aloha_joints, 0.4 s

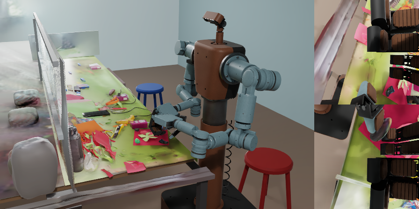R joints 101 -90 -4 80 -72 -81 -105, 290 -107 10, 1 -28 -96, -98 20 -6, 11, tips -71 -81 100, -70 -102 106, -47 -111 103, -14 -82 61, 5 -92 53. L joints -100 -81 -116 88 -93 -97 -91, 402 232 141, 7 -3 -100, 65 -76 7, 47, tips -74 76 107, -79 131 114, -56 144 112, -12 82 60, 8 92 53. Camera 946 1615 842, -32 -88 -34, -94 34 0
[-1.749, -1.419, -2.024, 1.528, -1.630, -1.689, -1.585, 0.32, -0.074, 0.076, 0.107, -0.079, 0.131, 0.114, -0.056, 0.144, 0.112, -0.012, 0.082, 0.060, 0.008, 0.092, 0.053, 1.767, -1.566, -0.070, 1.397, -1.262, -1.405, -1.837, 0.08, -0.071, -0.081, 0.100, -0.070, -0.102, 0.106, -0.047, -0.111, 0.103, -0.014, -0.082, 0.061, 0.005, -0.092, 0.053]

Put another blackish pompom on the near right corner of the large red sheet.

[-1.749, -1.419, -2.024, 1.528, -1.630, -1.689, -1.585, 0.34, -0.074, 0.076, 0.106, -0.078, 0.130, 0.113, -0.056, 0.143, 0.112, -0.012, 0.082, 0.061, 0.008, 0.092, 0.053, 1.759, -1.569, -0.071, 1.423, -1.265, -1.413, -1.866, 0.23, -0.072, -0.076, 0.105, -0.075, -0.113, 0.112, -0.053, -0.126, 0.111, -0.014, -0.082, 0.062, 0.005, -0.092, 0.054]
